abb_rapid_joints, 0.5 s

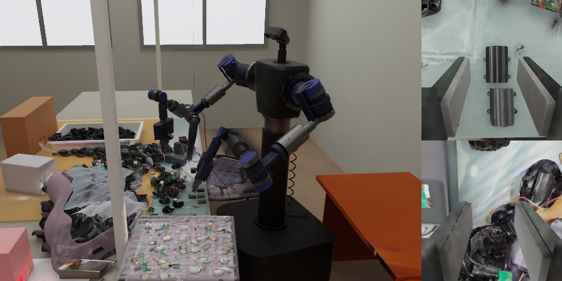R joints 139 -71 -101 -82 29 127 -107, 504 -291 110, -1 0 -100, 72 69 -1, 29. L joints 30 67 -2 -107 -36 84 -86, 459 124 56, 40 -12 -91, -28 -96 0, 34. Camera 940 1675 892, -32 -88 -34, -94 34 0
T_ROB_R: MoveAbsJ [138.8,-71.3,-101.0,-82.2,28.5,126.9,-107.0], vmax, fine, tool0;
T_ROB_R: g_MoveTo 29.0;
T_ROB_L: MoveAbsJ [30.1,66.6,-1.7,-107.1,-35.7,83.8,-85.7], vmax, fine, tool0;
T_ROB_L: g_MoveTo 34.0;

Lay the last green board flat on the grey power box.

T_ROB_R: MoveAbsJ [154.7,-81.6,-108.2,-50.9,23.8,111.7,-113.8], vmax, fine, tool0;
T_ROB_R: g_MoveTo 29.1;
T_ROB_L: MoveAbsJ [32.6,53.5,-10.9,-115.3,-38.8,84.5,-77.2], vmax, fine, tool0;
T_ROB_L: g_MoveTo 33.7;
